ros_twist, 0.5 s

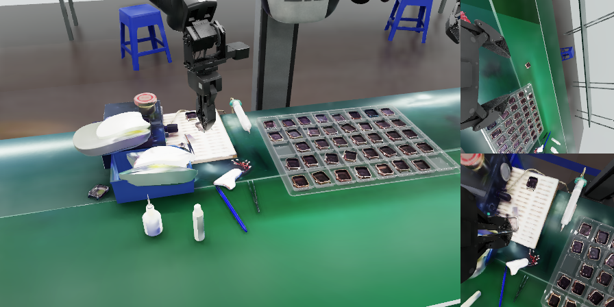R 284 -354 91, -1 0 -100, 92 38 -1, 2. L 267 459 247, 76 -28 -59, -36 -93 -2, 92. Camera 1150 -482 650, -78 18 -60, 22 98 0

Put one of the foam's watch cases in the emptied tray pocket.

right_twist: {linear: {x: 0.000, y: 0.000, z: 0.043}, angular: {x: 0.00, y: 0.00, z: 0.00}}
right_gripper: {position: 0.000}
left_twist: {linear: {x: 0.000, y: 0.000, z: 0.000}, angular: {x: 0.00, y: 0.00, z: 0.00}}
left_gripper: {position: 0.092}
